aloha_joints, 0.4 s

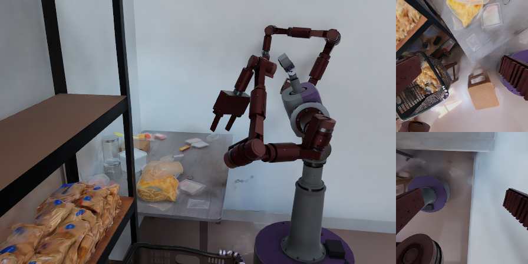R joints 134 81 66 104 -16 87 -21, 277 -475 459, 9 -2 -100, 1 -100 2, 92. L joints -37 51 -44 -112 -99 128 -36, 469 384 422, 39 -1 -92, -56 -80 -23, 92. Base. Camera 379 1744 900, 13 -93 -34, -99 -14 0
[-0.646, 0.889, -0.774, -1.953, -1.729, 2.234, -0.629, 1.00, 2.340, 1.408, 1.161, 1.814, -0.277, 1.523, -0.362, 1.00, 0.000, 0.000, 0.000]

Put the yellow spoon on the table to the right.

[-0.646, 0.889, -0.774, -1.953, -1.729, 2.234, -0.628, 1.00, 2.340, 1.408, 1.161, 1.814, -0.277, 1.523, -0.362, 1.00, 0.020, 0.001, 0.000]
